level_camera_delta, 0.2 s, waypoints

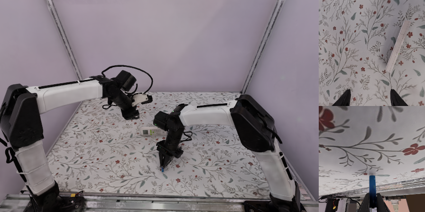R 6 609 331, -32 84 -44, 79 -2 -61, 9. L -125 501 545, 30 88 37, 31 28 -91, 56. Camera 653, -1 65 76, 100 2 0

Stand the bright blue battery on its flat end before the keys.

R501511500500500500491 L500499500500500500501
